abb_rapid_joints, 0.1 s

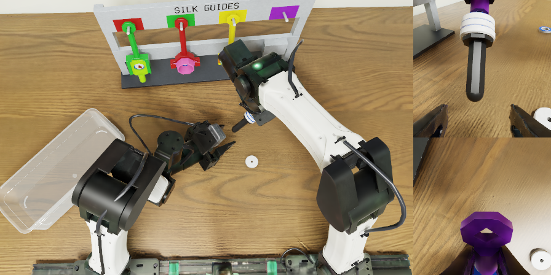R joints 29 114 97 -68 18 88, 380 -106 131, 20 -24 -95, -87 -48 -7, 17. L joints -28 116 29 71 31 9, 329 -18 65, 49 -83 -26, -86 -51 0, 45. Camera 43 39 904, 32 -1 -95, -2 -100 0
T_ROB_R: MoveAbsJ [28.5,114.4,97.5,-68.3,18.4,88.0], vmax, fine, tool0;
T_ROB_R: g_MoveTo 17.4;
T_ROB_L: MoveAbsJ [-27.9,116.4,28.7,71.1,30.7,9.0], vmax, fine, tool0;
T_ROB_L: g_MoveTo 44.5;

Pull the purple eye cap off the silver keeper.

T_ROB_R: MoveAbsJ [28.3,117.6,99.4,-69.3,18.4,88.3], vmax, fine, tool0;
T_ROB_R: g_MoveTo 0.0;
T_ROB_L: MoveAbsJ [-27.9,116.8,29.0,71.6,31.2,8.8], vmax, fine, tool0;
T_ROB_L: g_MoveTo 43.6;
